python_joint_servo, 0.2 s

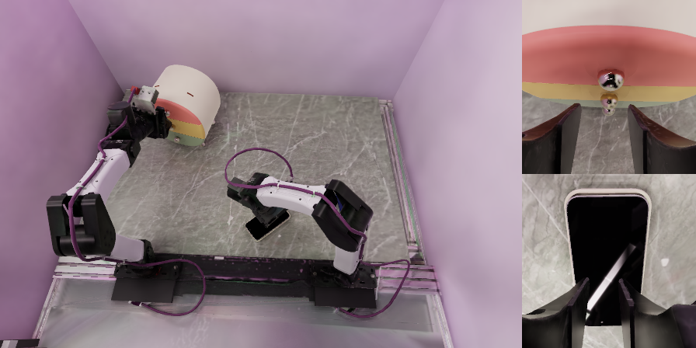R joints 60 104 68 -63 21 112, 174 -63 46, 25 -30 -92, -77 -64 0, 30. L joints 5 83 55 1 17 7, 433 294 198, 89 -23 -41, -24 -97 2, 45. Camera -162 -49 974, 47 1 -88, 4 -100 1
right.servo_j([1.047, 1.821, 1.193, -1.099, 0.373, 1.952])
right.gripper.move(0.030)
left.servo_j([0.086, 1.446, 0.968, 0.023, 0.302, 0.129])
left.gripper.move(0.045)

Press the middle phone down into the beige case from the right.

right.servo_j([1.034, 1.856, 1.131, -1.007, 0.373, 1.925])
left.servo_j([0.055, 1.501, 1.045, 0.038, 0.274, 0.122])
left.gripper.move(0.044)
